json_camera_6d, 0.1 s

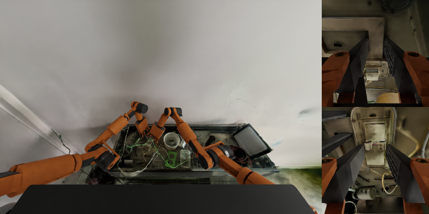R -78 265 826, -36 73 58, 80 56 -21, 33. L -116 240 881, 14 77 62, 51 -59 63, 24. Base. Camera 795, 0 -73 -69
{"right": {"position": [-0.078, 0.265, 0.826], "rotation": [0.483, -0.385, 0.786, 0.798, 0.563, -0.214], "gripper": 0.033}, "left": {"position": [-0.116, 0.240, 0.881], "rotation": [-0.850, -0.224, 0.476, 0.507, -0.591, 0.627], "gripper": 0.024}, "base": [0.000, 0.000, 0.000]}

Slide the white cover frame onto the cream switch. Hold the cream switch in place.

{"right": {"position": [-0.078, 0.265, 0.826], "rotation": [0.483, -0.385, 0.786, 0.798, 0.564, -0.215], "gripper": 0.027}, "left": {"position": [-0.116, 0.240, 0.881], "rotation": [-0.850, -0.224, 0.476, 0.507, -0.591, 0.627], "gripper": 0.016}, "base": [0.000, 0.000, 0.000]}
